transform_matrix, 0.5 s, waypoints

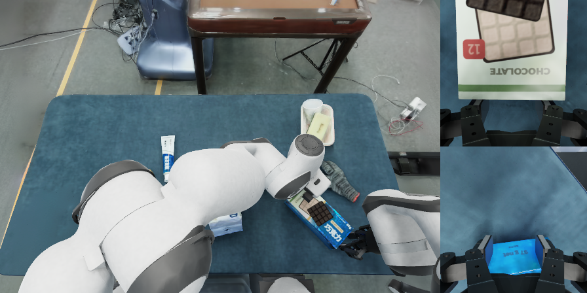R 170 -466 35, 2 29 -96, -62 75 21, 46. L 349 -314 35, -11 -14 -98, -63 77 -4, 50. Camera 164 -47 875, 40 -1 -92, -3 -100 0
right matrix: -0.781 -0.624 0.019 0.170 -0.594 0.752 0.287 -0.466 -0.193 0.213 -0.958 0.035; gripper: 0.046
left matrix: -0.764 -0.635 -0.115 0.349 -0.620 0.772 -0.140 -0.314 0.177 -0.036 -0.983 0.035; gripper: 0.050

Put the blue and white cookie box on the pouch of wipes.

right matrix: -0.780 -0.625 0.025 0.182 -0.590 0.749 0.301 -0.455 -0.207 0.220 -0.953 0.045
left matrix: -0.762 -0.635 -0.126 0.336 -0.618 0.772 -0.148 -0.323 0.191 -0.035 -0.981 0.043
